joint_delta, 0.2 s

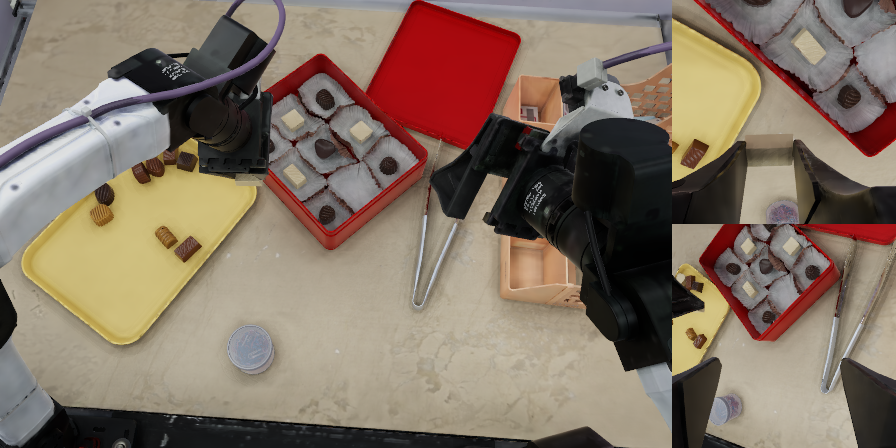R joints 18 57 60 -35 -5 28, 282 -177 263, 76 34 -56, 8 -90 -43, 87. L joints -31 107 88 -49 -7 -30, 355 94 121, 37 -9 -92, -1 -100 10, 35. Camera -3 -43 808, 38 2 -92, 7 -100 1

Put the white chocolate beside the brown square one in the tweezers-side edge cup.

L466565590498551604468
